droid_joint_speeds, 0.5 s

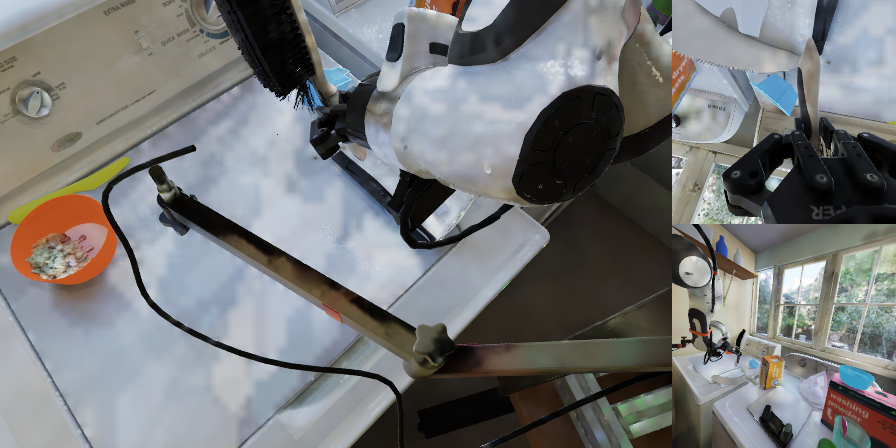R joints -13 28 69 -132 -110 129 106, 461 -422 122, 19 -75 -63, 89 40 -21, 23. Camera 566 -62 533, -13 -44 -89, -96 28 0

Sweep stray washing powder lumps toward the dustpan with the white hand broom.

[0.03, -0.02, -0.03, 0.00, 0.01, 0.00, 0.01, 1.00]
